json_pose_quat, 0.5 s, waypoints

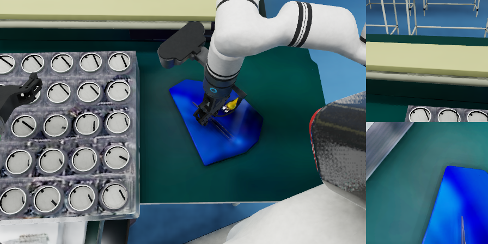R 314 -3 27, 0 0 -100, 40 -92 0, 25. L 430 337 192, 80 -19 -58, -24 -97 -1, 62. Camera 66 186 700, 35 -18 -92, -36 -93 4
{"right": {"position": [0.314, -0.003, 0.027], "rotation": [0.001, -0.979, -0.203, 0.000], "gripper": 0.025}, "left": {"position": [0.430, 0.337, 0.192], "rotation": [0.049, 0.881, -0.109, 0.458], "gripper": 0.062}}

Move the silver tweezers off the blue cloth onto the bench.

{"right": {"position": [0.316, -0.004, 0.021], "rotation": [0.003, -0.979, -0.203, 0.002], "gripper": 0.008}}
